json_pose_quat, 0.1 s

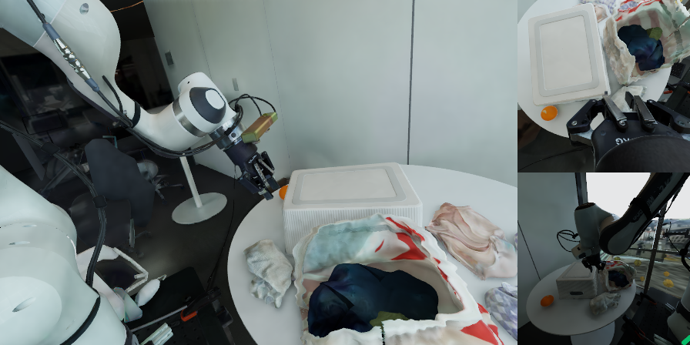R 447 158 234, 32 -27 -91, -79 -61 -10, 45. Camera 188 -392 556, 36 85 -40, 87 -46 -20
{"arm": {"position": [0.447, 0.158, 0.234], "rotation": [0.051, 0.871, -0.441, 0.211], "gripper": 0.045}}

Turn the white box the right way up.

{"arm": {"position": [0.453, 0.215, 0.226], "rotation": [0.056, 0.858, -0.455, 0.232]}}
